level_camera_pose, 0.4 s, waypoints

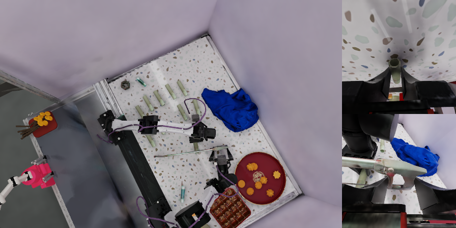R 277 1314 19, -7 14 99, 95 -28 11, 70. L 148 1416 67, 2 100 0, 99 -2 14, 25. Camera 1434, 0 99 16, 100 0 0
R569828255493514599595472511070 L537854267502600500599498514025

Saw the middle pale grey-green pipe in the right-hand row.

R569834254493516599595472511030 L537855267502600501599498514000
